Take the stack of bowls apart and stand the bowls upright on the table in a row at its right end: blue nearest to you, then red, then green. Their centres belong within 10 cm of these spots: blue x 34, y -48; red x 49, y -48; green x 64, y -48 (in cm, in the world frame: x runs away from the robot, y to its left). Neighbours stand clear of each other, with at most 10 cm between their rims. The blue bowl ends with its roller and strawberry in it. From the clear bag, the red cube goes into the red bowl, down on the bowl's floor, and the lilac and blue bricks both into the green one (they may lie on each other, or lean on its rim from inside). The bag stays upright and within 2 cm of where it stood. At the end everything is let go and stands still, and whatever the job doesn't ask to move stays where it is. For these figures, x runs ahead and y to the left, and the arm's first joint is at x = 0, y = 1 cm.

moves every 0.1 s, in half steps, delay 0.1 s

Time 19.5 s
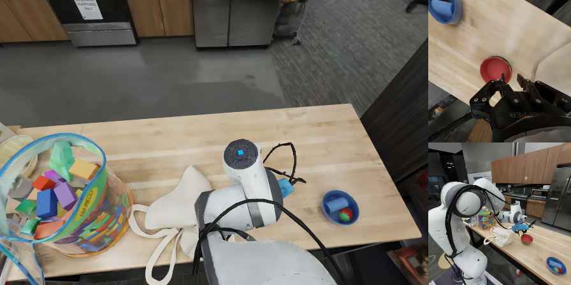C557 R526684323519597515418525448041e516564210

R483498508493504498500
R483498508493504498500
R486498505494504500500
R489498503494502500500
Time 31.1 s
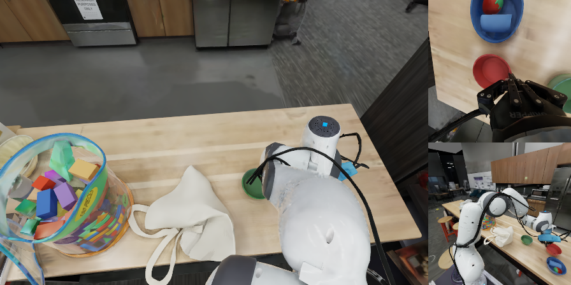C557 R581696340521597508410523462003e521577242

R508516509
R507512510
R506506509
R507502507
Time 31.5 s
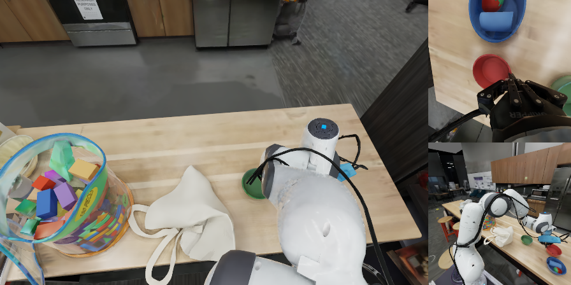C557 R581698341522597508410523462003e521578243

R506502506
R506502506
R506502506
R504500504
hold
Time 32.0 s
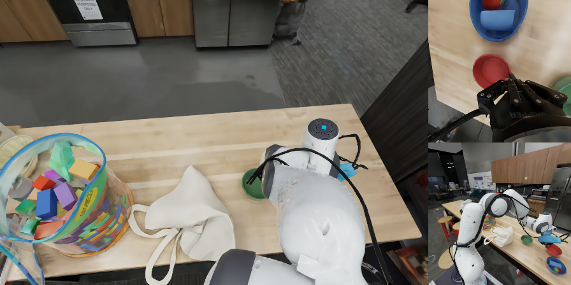C557 R582698341522597509411524462003e521578244

hold
hold
hold
hold
R499498499500500500522
